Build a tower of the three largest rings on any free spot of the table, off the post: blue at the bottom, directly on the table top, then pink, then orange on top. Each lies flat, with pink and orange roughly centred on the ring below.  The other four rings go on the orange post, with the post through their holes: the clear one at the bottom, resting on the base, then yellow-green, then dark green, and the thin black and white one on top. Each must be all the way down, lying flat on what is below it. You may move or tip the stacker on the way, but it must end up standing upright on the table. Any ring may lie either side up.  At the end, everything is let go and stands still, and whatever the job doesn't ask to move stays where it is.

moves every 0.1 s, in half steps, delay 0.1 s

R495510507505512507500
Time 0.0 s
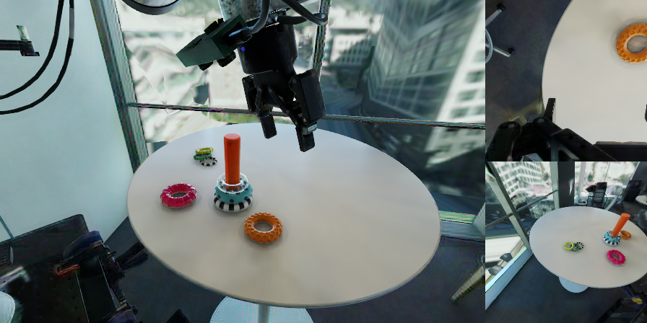C529 R517542336528596495454518587087e395439298

R491520515509524516500
R483536525515540527500
R481544537520552536500
R486548546521558542500
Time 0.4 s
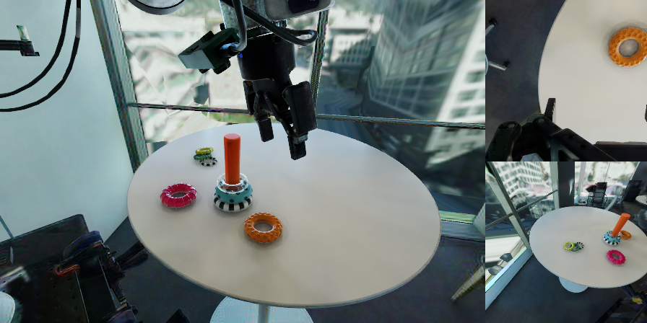C529 R514546337520598497464510593087e397439299

R489550549522562545500
R491550551522564545500
R491552549522564545500
R490550547522564545500
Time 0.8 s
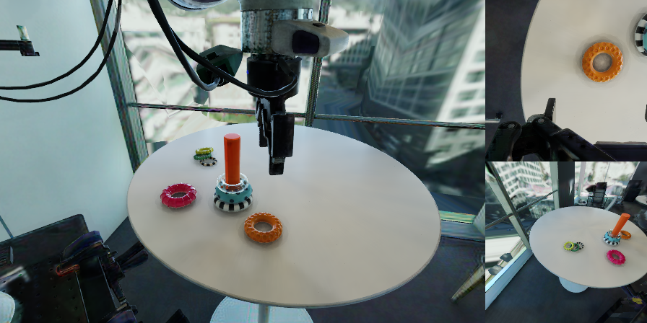C529 R510554343499600506492494600087e406440303

R490550547522564547500
R490548547524566547500
R490546547524568547500
R492546545524568549500
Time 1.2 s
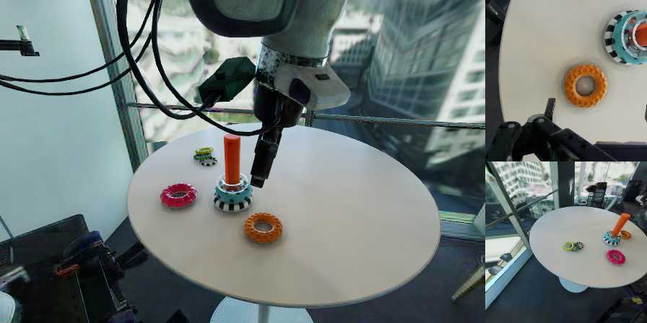C529 R506562350482596522526484595087e415442307

R490546545524568549500
R490544545526568549500
R490544545526568549500
R490544545526568549500
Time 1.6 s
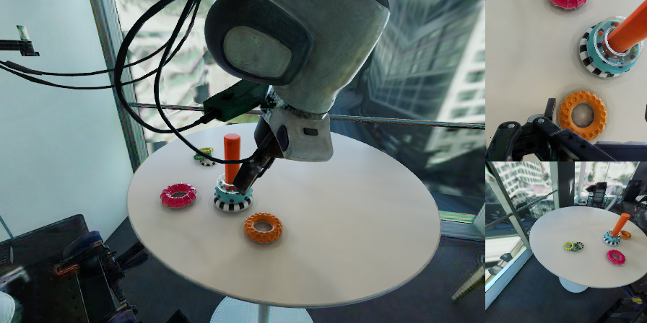C529 R503570356472586541560482578087e423446309

R490544545526566549500
R488542543524562545500
R485540540521558542500
R486530534518546536500
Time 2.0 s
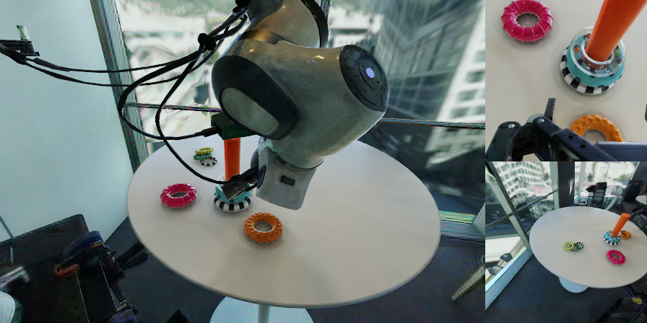C529 R501578362470574561585490553087e431450311

R486518530515538529500
R492504521511524520500
R495494515508516512500
R498488510505508507500
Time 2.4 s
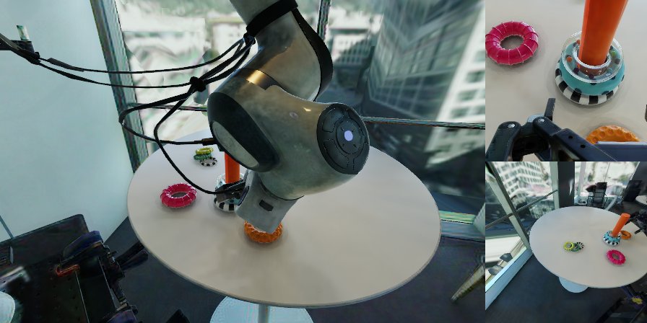C529 R500583365473567570593498537087e435452312

R500486510505506507500
R499486508503506505500
R499486508503506505500
R501488506503504505500
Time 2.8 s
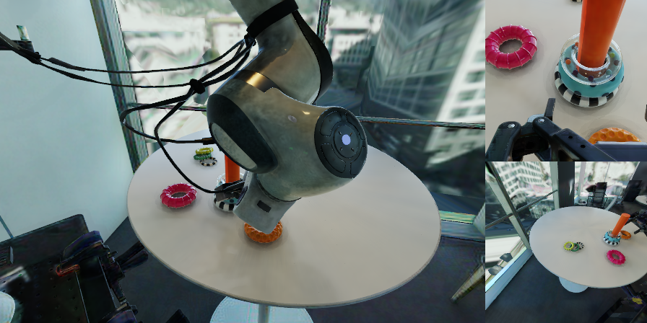C529 R500583366473566571593500536087e435452312

R500488502
R500490500
R502492500
R502494502
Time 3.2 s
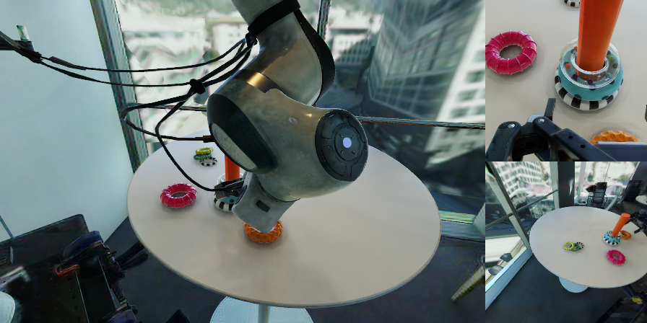C529 R499582366473564572594501534087e435452311

hold
hold
hold
hold
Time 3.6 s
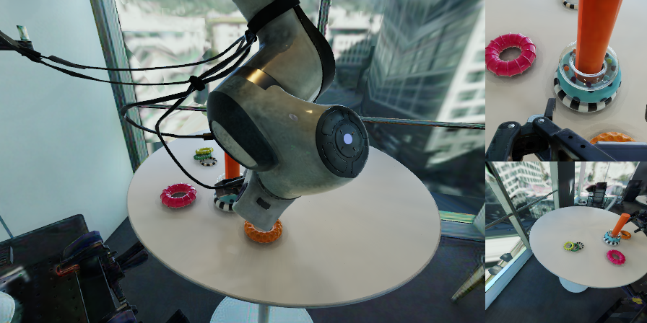C529 R499581366473564572594501534087e434452311

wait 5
R491518517
R483534536
R476550555
R472564566
R472562566
R474554564497498493500
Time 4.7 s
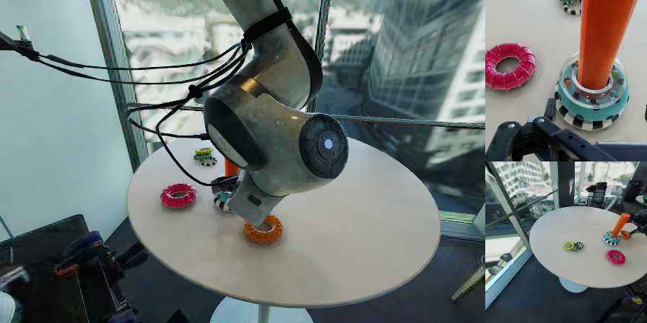C529 R496585374472563573594503534087e436453314

R480540553497498493500
R486530544497498491500
R491524537499500492500
R492522533499500494500
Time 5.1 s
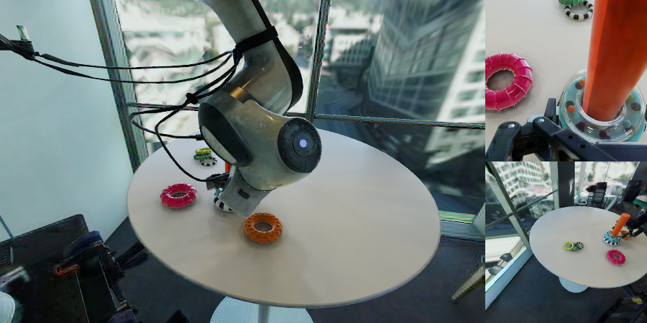C529 R492589384472563572594503534087e437455318

R496520522499500494500
R498520510497498493500
R504520503497500493500
R504518499497500493500
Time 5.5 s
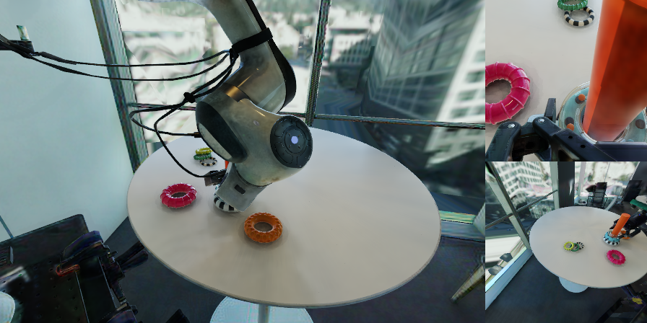C529 R490589387472563573594503534087e436455319

R505518497497500493500
R505518497497500493500
R502516498499498494500
R500512500
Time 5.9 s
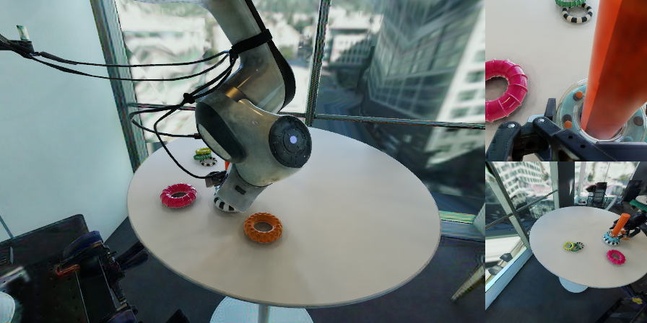C529 R491591387473564572594501534087e437455319

R498506500500498498460
R500502500500500500460
R502498500500500500460
R500498500500500500460
